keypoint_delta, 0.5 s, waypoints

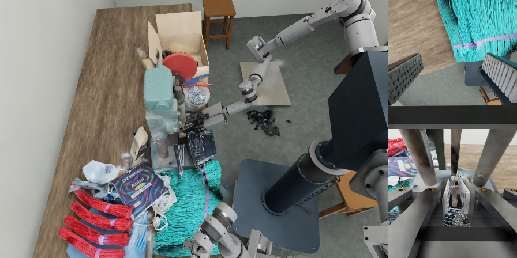R -45 857 543, -86 51 -9, -10 0 99, 15. L 21 810 45, 2 100 1, 25 -1 97, 81. Camera 950, -1 85 53, 100 1 0

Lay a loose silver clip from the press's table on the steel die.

R498501499500499487497499515
